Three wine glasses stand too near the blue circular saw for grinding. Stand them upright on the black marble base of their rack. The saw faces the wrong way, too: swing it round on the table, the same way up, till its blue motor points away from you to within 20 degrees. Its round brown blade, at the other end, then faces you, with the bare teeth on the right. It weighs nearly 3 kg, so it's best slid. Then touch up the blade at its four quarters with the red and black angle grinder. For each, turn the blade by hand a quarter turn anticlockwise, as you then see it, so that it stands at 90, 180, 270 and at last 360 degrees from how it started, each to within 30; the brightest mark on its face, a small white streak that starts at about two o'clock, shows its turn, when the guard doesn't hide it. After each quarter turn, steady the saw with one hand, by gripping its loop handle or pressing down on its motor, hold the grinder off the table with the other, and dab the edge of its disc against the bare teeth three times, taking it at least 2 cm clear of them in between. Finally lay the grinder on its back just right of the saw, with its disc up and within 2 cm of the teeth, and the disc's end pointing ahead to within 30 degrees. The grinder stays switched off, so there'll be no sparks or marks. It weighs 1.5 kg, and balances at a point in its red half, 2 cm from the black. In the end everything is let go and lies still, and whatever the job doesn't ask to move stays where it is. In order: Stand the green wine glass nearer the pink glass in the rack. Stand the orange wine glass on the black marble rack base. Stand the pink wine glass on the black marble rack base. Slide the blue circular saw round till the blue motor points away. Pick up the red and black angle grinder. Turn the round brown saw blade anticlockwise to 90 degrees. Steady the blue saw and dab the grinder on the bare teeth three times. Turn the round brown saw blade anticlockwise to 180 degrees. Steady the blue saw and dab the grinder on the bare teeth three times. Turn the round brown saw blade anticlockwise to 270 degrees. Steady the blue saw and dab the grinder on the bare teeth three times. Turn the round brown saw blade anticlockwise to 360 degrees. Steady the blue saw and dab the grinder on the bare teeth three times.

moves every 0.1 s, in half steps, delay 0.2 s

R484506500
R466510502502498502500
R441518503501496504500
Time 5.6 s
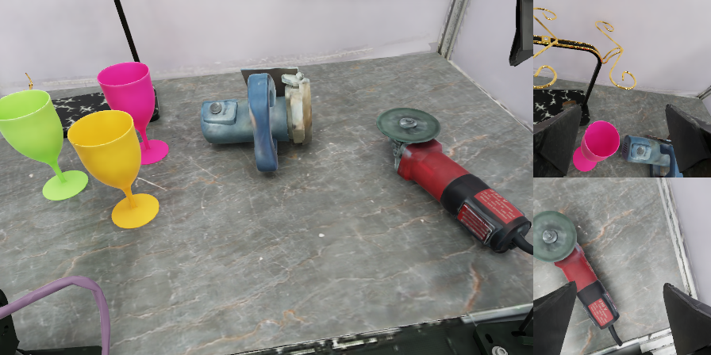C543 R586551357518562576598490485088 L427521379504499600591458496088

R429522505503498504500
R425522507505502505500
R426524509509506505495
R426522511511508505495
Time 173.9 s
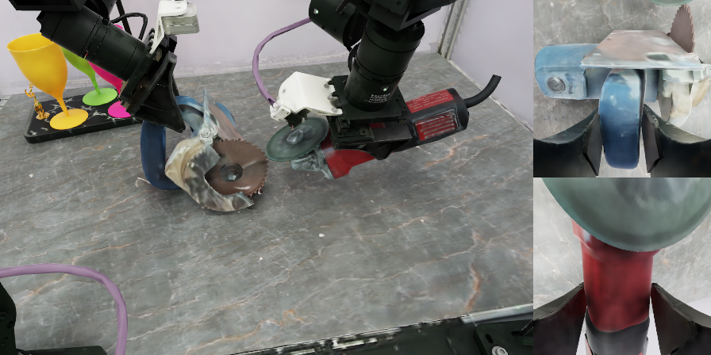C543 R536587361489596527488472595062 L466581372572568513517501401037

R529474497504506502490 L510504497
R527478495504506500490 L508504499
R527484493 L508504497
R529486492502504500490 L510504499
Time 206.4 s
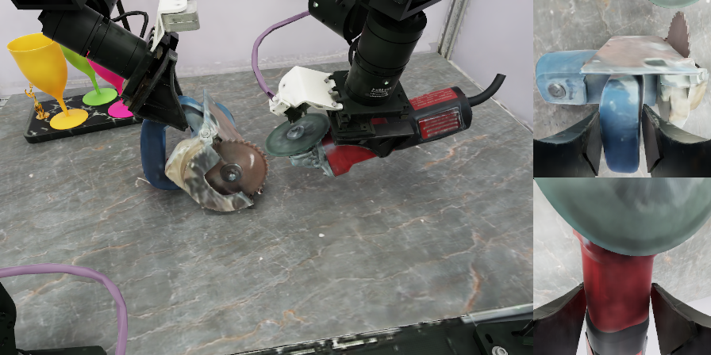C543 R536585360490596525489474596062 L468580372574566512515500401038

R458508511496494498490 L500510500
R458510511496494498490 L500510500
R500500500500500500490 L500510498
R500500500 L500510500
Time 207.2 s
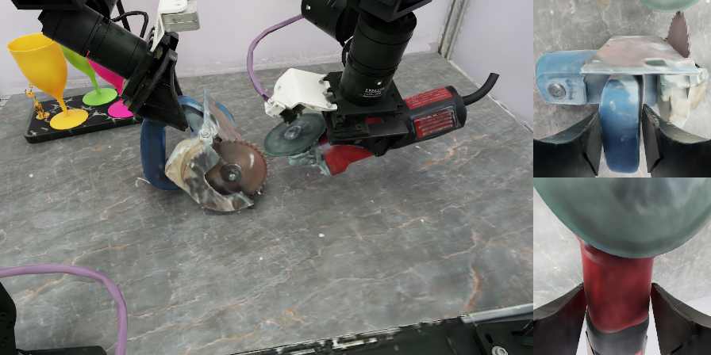C543 R535586361491596525488474596062 L468580372574566512515500401038

R529484492502506502490 L500510500
R529484492502506502490 L500510500
R527488491500506500490 L500510500
R523494491498504500490 L500510500
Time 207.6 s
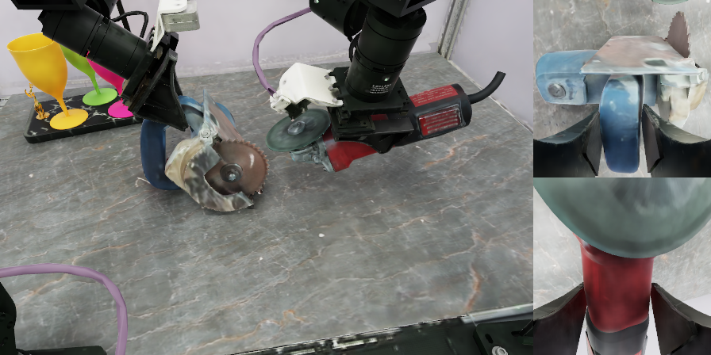C543 R537584361490596527490472596062 L468580372574566512515500401038

R524498489498504498490 L500510498
R524498487 L500510500
R524496489498504498490 L500510500
R521494491 L500510498
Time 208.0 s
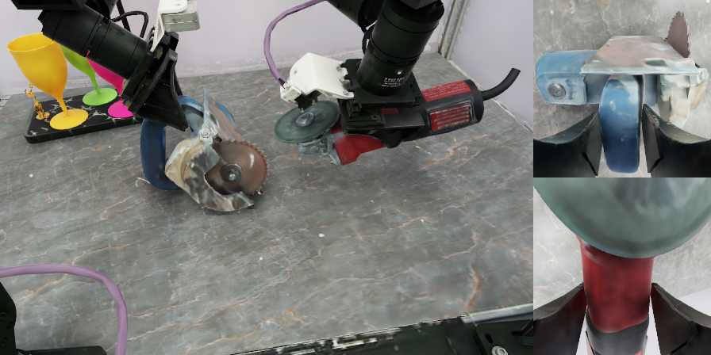C543 R539582361489595529493470595062 L468580372574566512515500401038

R517498492 L500510500
R513500492 L500510500
R507504491 L500510500
R505506493 L500510500
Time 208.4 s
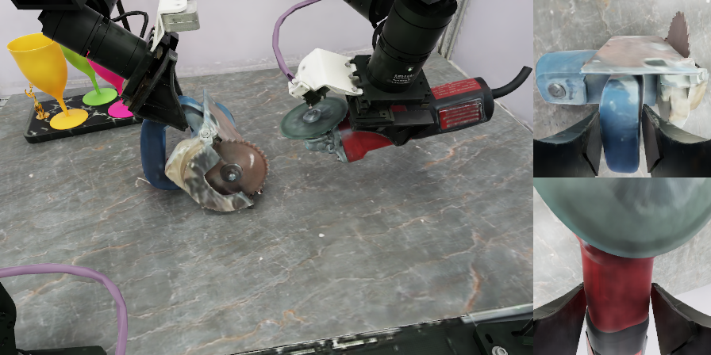C543 R542581361489595530494469595062 L468580372574566512515501401038

R505506493 L500510498
R505506493 L500510498
R505506493 L500510500
R505504495 L500510500
R502504496 L500510500
L500510500
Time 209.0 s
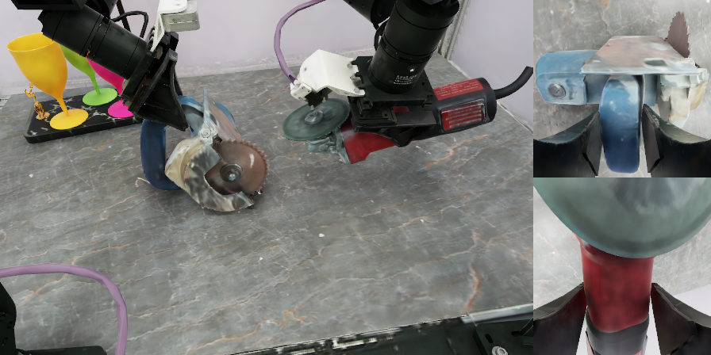C543 R542581360490595529494470595062 L468580372574566512515501401038

L500510498
L500510500
R494502501 L500510500
R488504501 L500510500
R482506502 L500510498
R477508503498500502490 L500510500
R473510503 L500510500
R469512504498498502490 L500510500
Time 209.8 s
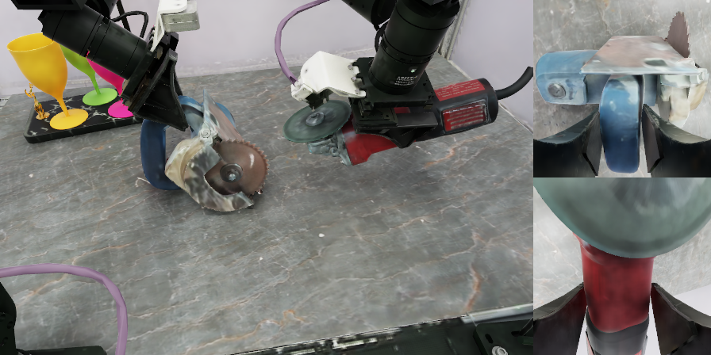C543 R543581360490595528494471595062 L468580372574566512515501401038

R465514506 L500510500
R463514509 L500510500
R462514511498498502490 L500510500
R462510513 L500510500
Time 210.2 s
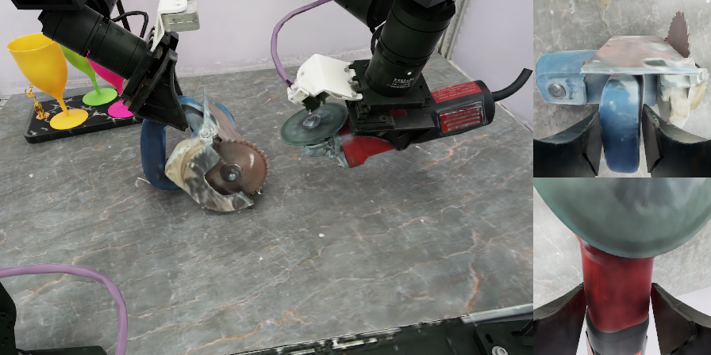C543 R541582359490596528493471596062 L468580372574566512515501401038

R460506517502498502490 L500510500
R457504519501498504490 L500510500
R459502519 L500510500
R459500519501498504490 L500510500
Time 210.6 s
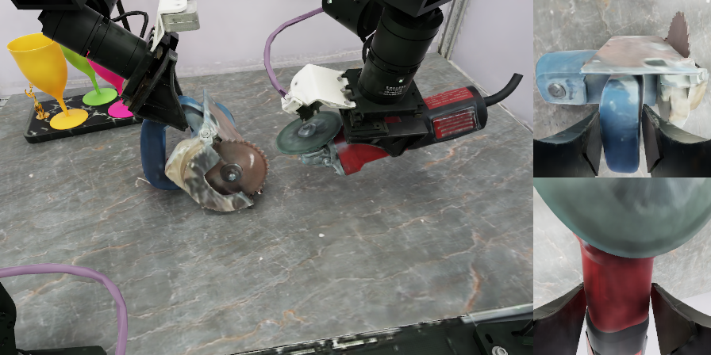C543 R539584359491596525490474596062 L468580372574566512515501401038

R457498521 L500510500
R459496519501498504490 L500510500
R457498519 L500510498
R457498519502498502490 L500510500
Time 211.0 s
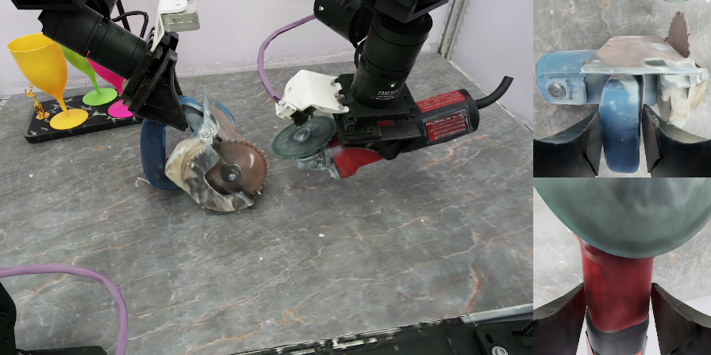C543 R538586359491597524489475596062 L468580372574566512515501401038

R462498517 L500510498
R460500517502498502490 L500510500
R500500500500500500490 L500510500
L500510500
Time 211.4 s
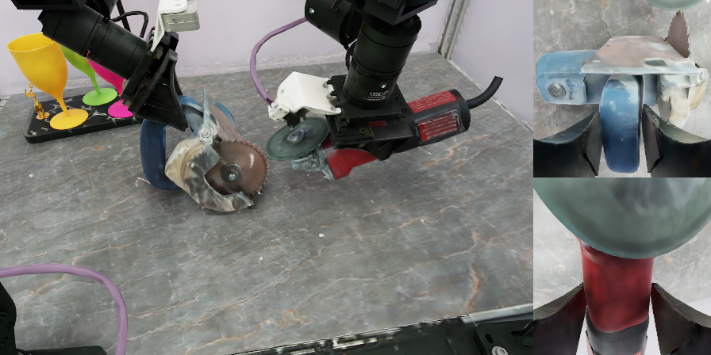C543 R536586359492597524488476596062 L468580372574566512515501401038

L500510500
L500510498
R510494497502502502490 L500510500
R521488497502504502490 L500510500
R529482496503506504490 L500510500
R529480497504506502490 L500510498
R529480497504506502490 L500510498
R525484497 L500510500
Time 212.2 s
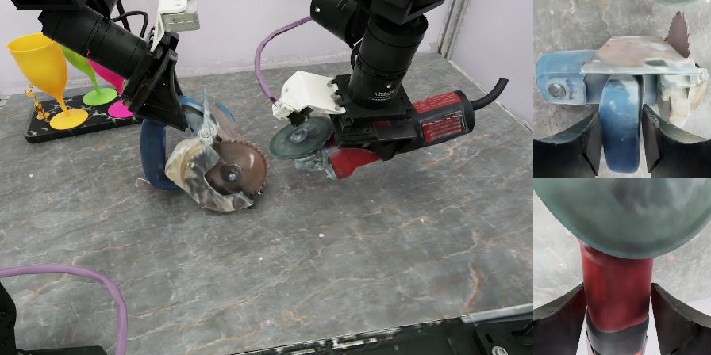C543 R538586359491597524489475596062 L468580372574566512515501401038

R525488495502504500490 L500510500
R525490495 L500510500
R525488495500504500490 L500510500
R523488497502504500490 L500510500
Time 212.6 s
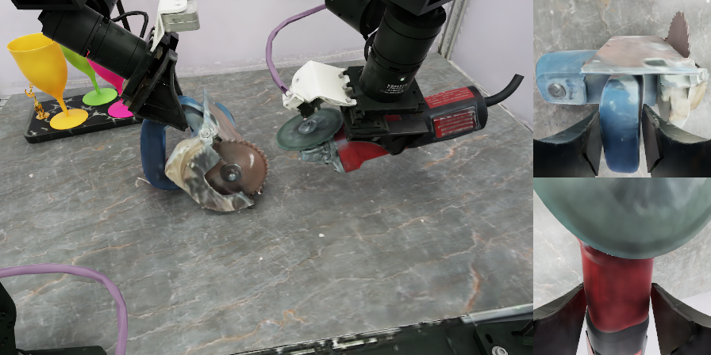C543 R540584359490596527492473596062 L468580372574566512515501401038

R516490498 L500510498
R510494497 L500510500
R506496499 L500510500
R506498501 L500510500
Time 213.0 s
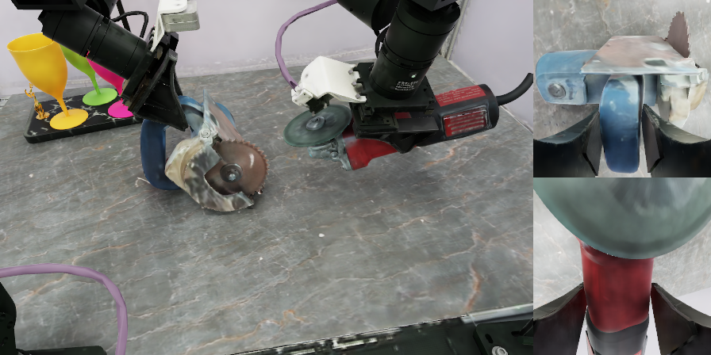C543 R543582359490596528494472596062 L468580372574566512515501401038

R506498501 L500510500
R506498501 L500510500
R504498500 L500510500
R504498500 L500510500
L500510500
L500510500
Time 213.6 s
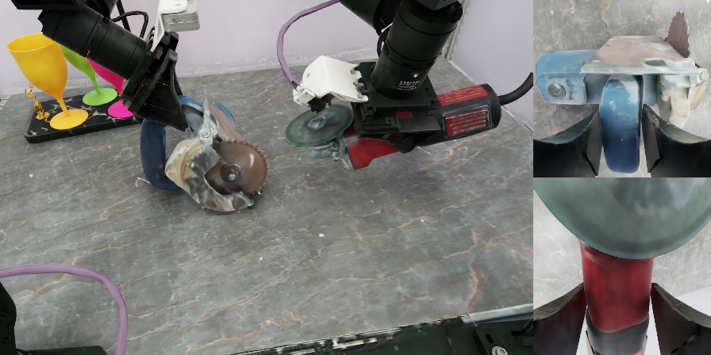C543 R543582359490596528494472596062 L468580372574566512515501401038

L500510500
L500510498
L500510500
R510500501 L500510500
R522500503 L500510498
R542498505500504502490 L500510500498500502540
R554494507500506502490 L500508500498500502540
R537480496503518506490 L500506498498500502539
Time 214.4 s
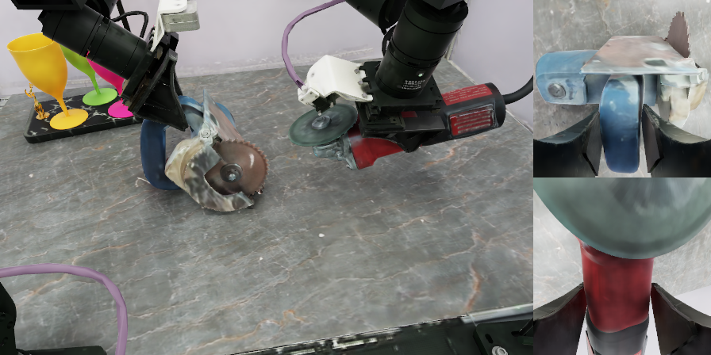C543 R546582359490596528495472596062 L468580372574566512515501401038

R512470487507526507490 L496500501498498502505
R485466476509538511490 L490492503
R471466472510548513490 L484486502
R467468472512556514490 L470466498
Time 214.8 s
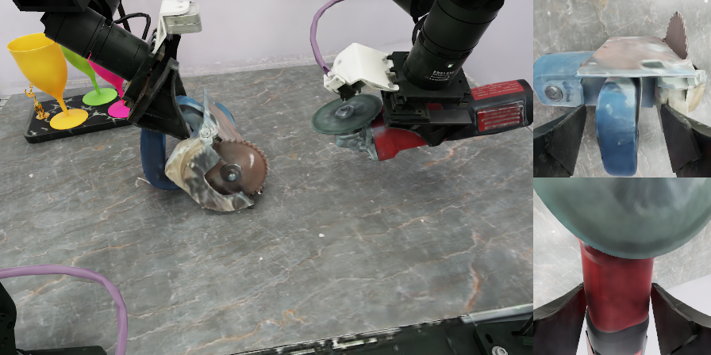C543 R553579358492595530504470595062 L468581371574566511515500401078

R471468476515562512490 L456448497
R474470483519566512490 L447432491502490500500
R475472487523568513490 L441426485502484500500
R475478489525570513490 L448432465502474500505
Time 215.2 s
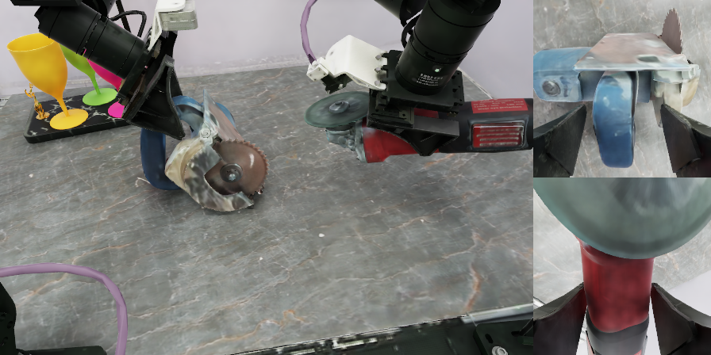C543 R548578352494594533525469592062 L466579370573567510515499401078

R475484489525570511490 L453436454502466500505
R477496487525570511490 L454450446500456500506
R479508487523570509490 L452462450496448500500
R484526486521570507490 L451466460498444502505
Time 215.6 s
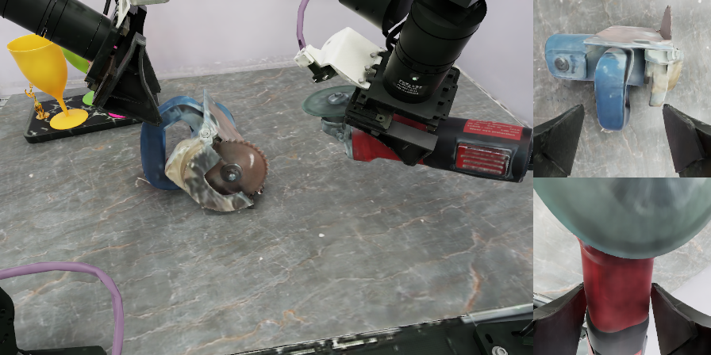C543 R544577347498592540550466579062 L460570366572566519525501403083

R488542484520570502490 L450466468498442502500
R490562485518568498490 L462476483500454502500
R494572485517564496490 L470484498500468502500
R497566490515554494490 L478494511500480502500
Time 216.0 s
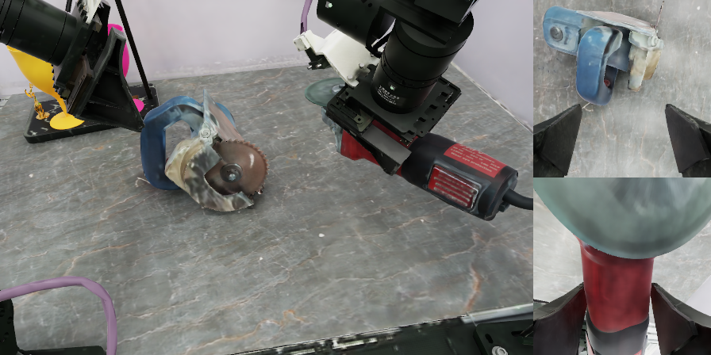C543 R540578343502588547573467559062 L454565356567567534545500411087

R502552496517546494490 L482500514498486502500
R508542503517538490490 L482500512500490502500
R511536505516532488490 L484500512500490502500
R516536504514526484490 L487498510502492502500
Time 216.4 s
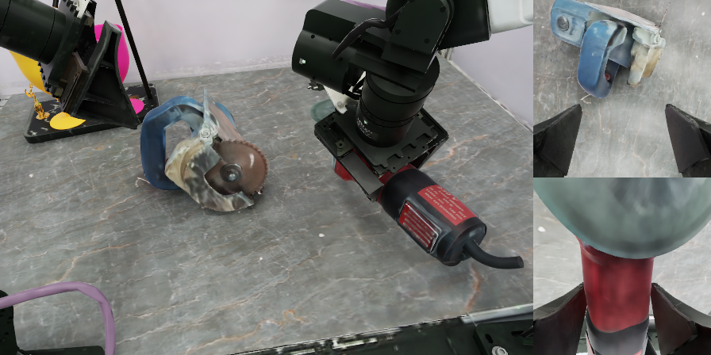C543 R537586340509588547586470541062 L453564355564567539552499415087

R520536500510522481490 L491498507
R522534499511520479490 L495498505
R524534499509518479490
R524532499509518477490
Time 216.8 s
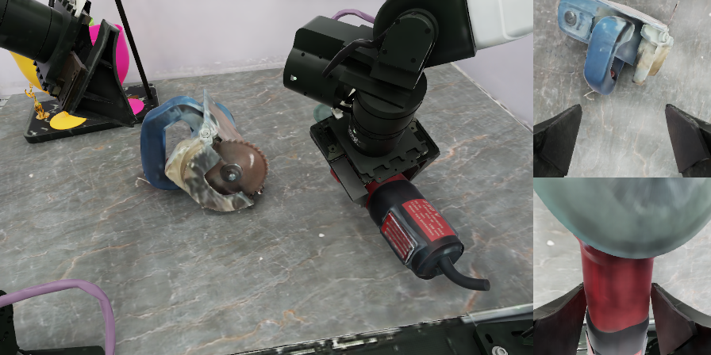C543 R535590340510587548591472530062 L451564356562567541555500417087

R526528499509514477490
R530522502509510475490
R532518502507506475490
R534516504507504473490
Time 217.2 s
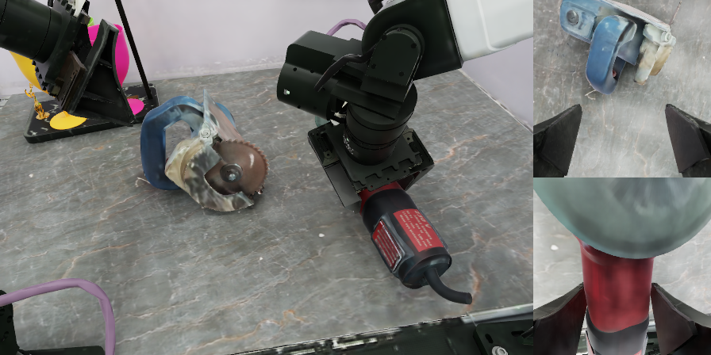C543 R534592339512587548593473525062 L451564357561567541556500417087

R536516502507504473490
R536516502507504473490
R534514502505504474490
R532506502505502478490
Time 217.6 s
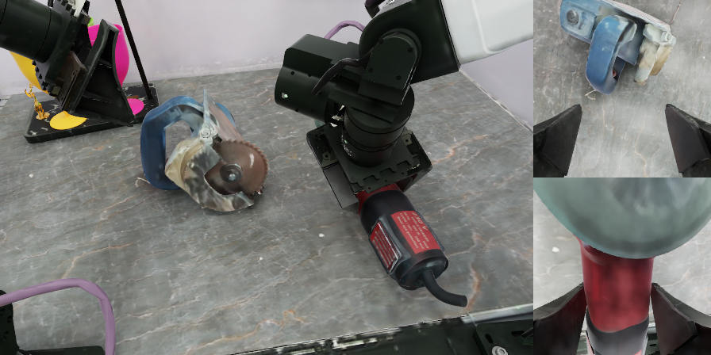C543 R534593339514586549593472523062 L451564357561567541556500417087

R526496503506502485490
R520492504505500489490
R516494502503500492490
R510496499
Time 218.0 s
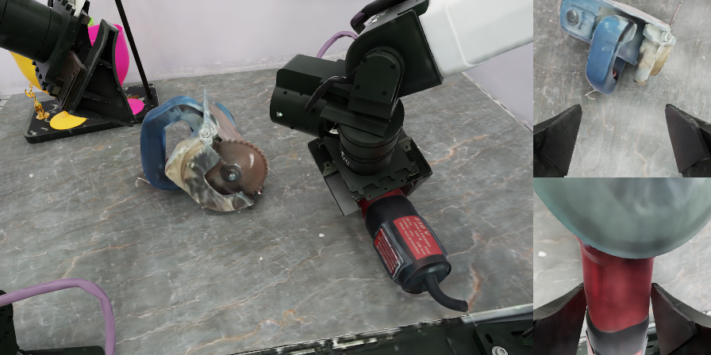C543 R536595339520584550591466521062 L451564357561567541556500417087

R506498499
R504498499
hold
hold
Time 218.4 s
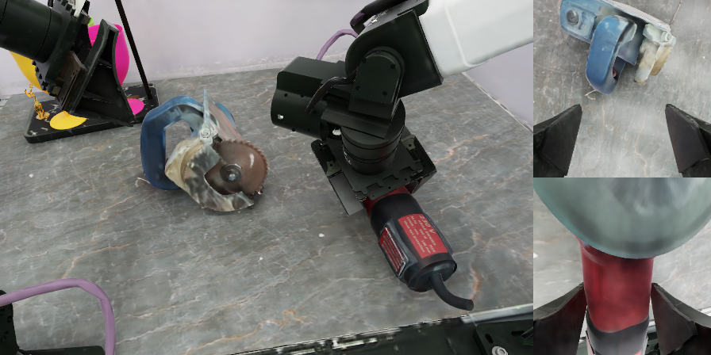C543 R537594340522583551591463521062 L451564357561567541556500417087

hold
R494502499
R486504496
R468510494
R451518490
R433524490500500504490
R422520492499502508490
R430506499502502512490
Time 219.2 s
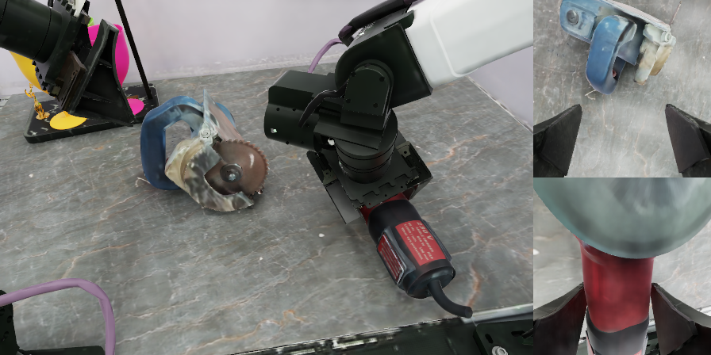C543 R535597338524583551589460523062 L451564357561567541556500417087

R433504502502504514490
R444508499501504512490
R454510498499504508490
R458514497499502506490
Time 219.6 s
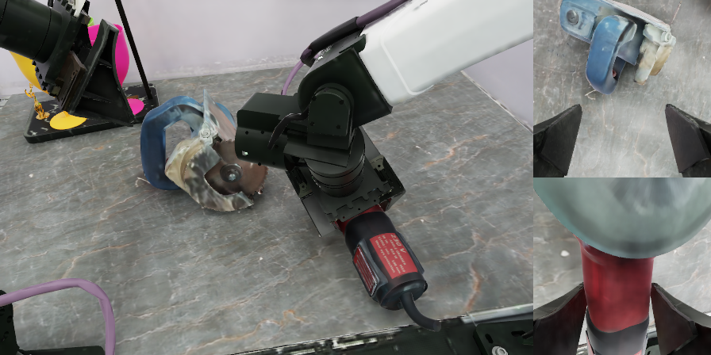C543 R528600337523583551589462523062 L451564357561567541556500417087

R462512499499502508490
R464508500499502508490
R464508502499502508490
R464508502499502508490
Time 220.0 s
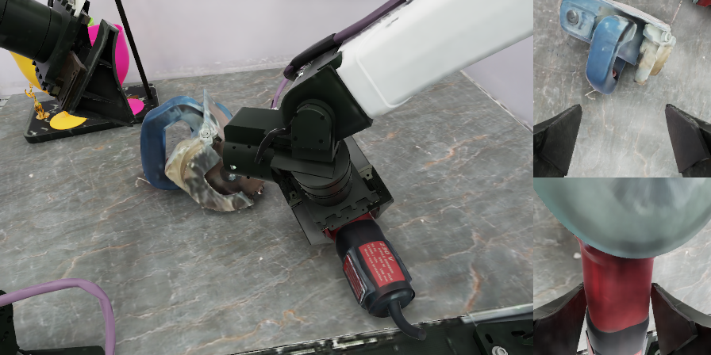C543 R525603336523583551589461522062 L451564357561567541556500417087

R462510499499502508490
R466508500499502508490
R470502500499502508490
R471500503499502508490
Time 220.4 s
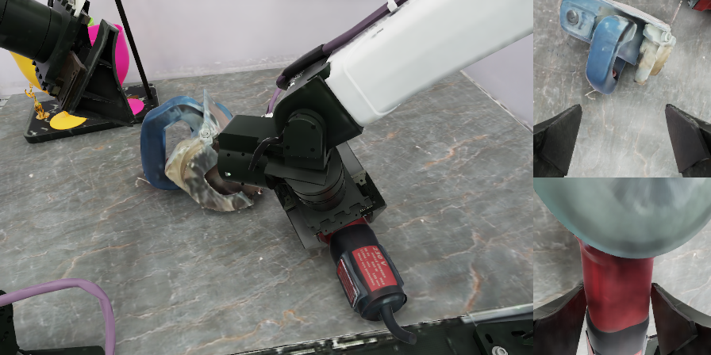C543 R524605336523583551589461522062 L451564357561567541556500417087

R471498503499502508490
R471498503499502508490
R471498503499502508490
R474498501499502508490
R476498501499500506490
R484498498
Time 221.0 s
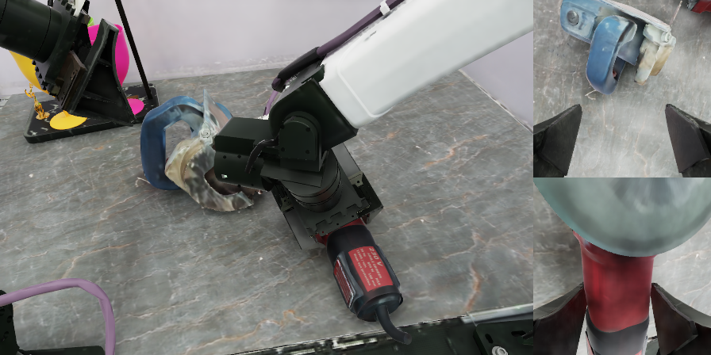C543 R523605336523583551590461522062 L451564357561567541556500417087

R492500497
R499502496
R502502496
R502502496
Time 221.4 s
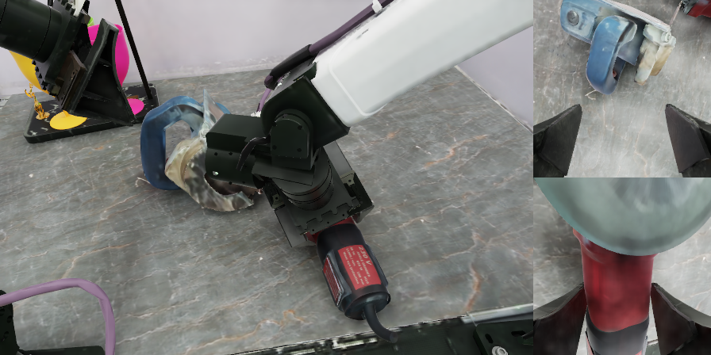C543 R520605337521583552591464521062 L451564357561567541556500417087

R502502496
R502502496
R502500496
R502500496
R502500496
R502500496
R502498496498500500514
R502498498498500500509
R501484494498500500519
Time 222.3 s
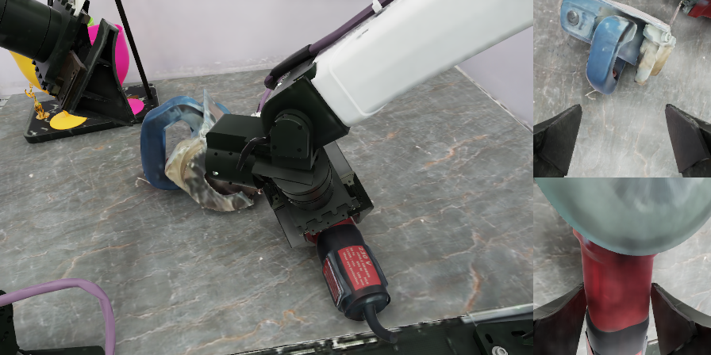C543 R520605336521583551591464522062 L451564357561567541556500417087

R502486480496500500510
R504482466490502499512
R499474458490500499505
R499464462489500507506
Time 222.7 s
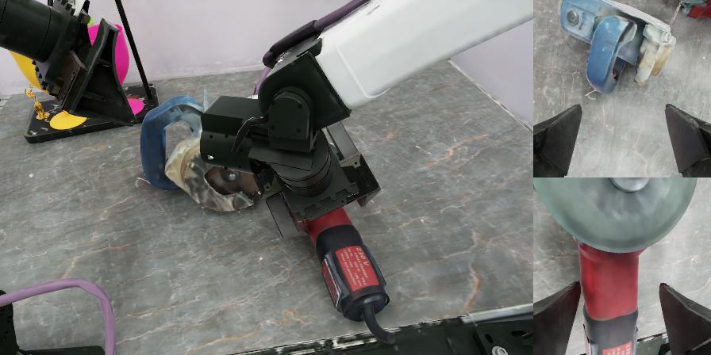C543 R519599338520581555590463521081 L451564357561567541556500417087

R504460468489498511500
R514460484488492519500
R519462494485486526500
R521468507484476532500
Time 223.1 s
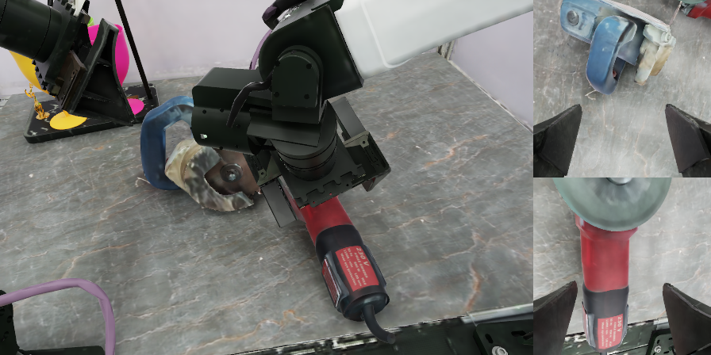C543 R518588336516581557591465523087 L451564357561567541556500417087

R529480514482470534500
R522492517486462534500
R508494517487456537500
R500492518493450539500
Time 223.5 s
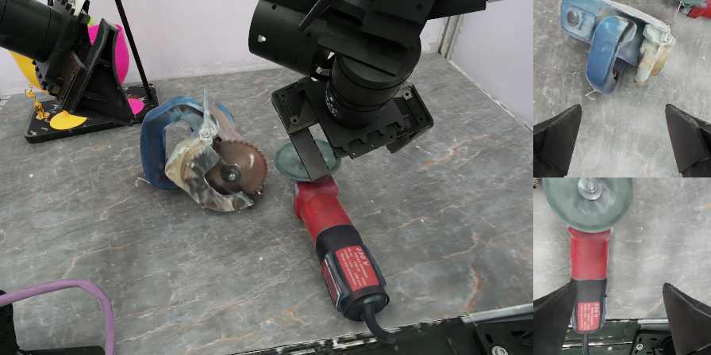C543 R524576339502581559593477528087 L451564357561567541556500417087

R491486521497448542500
R477504509496456532500
R460520501491464521500
R446538493488472513500
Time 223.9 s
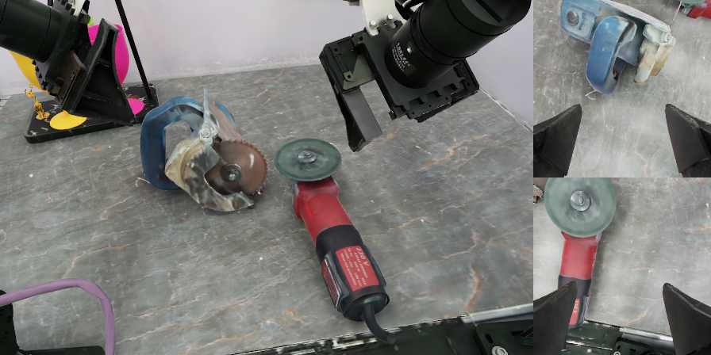C543 R534566344480577561591492541087 L451564357561567541556500417087

R449550492485478510500
R453548492485482510500
R455546492486486512500
R459540493487488510500
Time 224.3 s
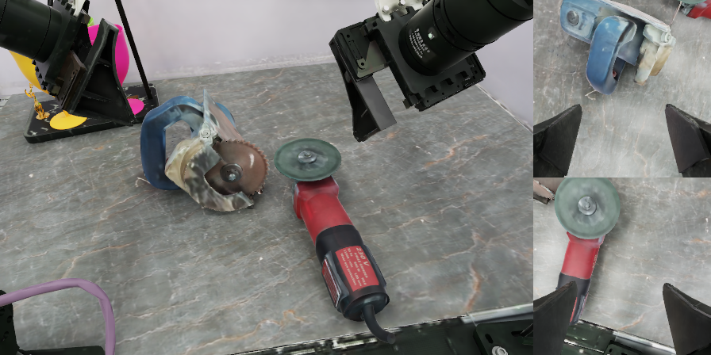C543 R533564345473575560588493548087 L451564357561567541556500417087

R464520496492490513500
R468500500496492514500
R478492501501496512500
R488494501499498508500
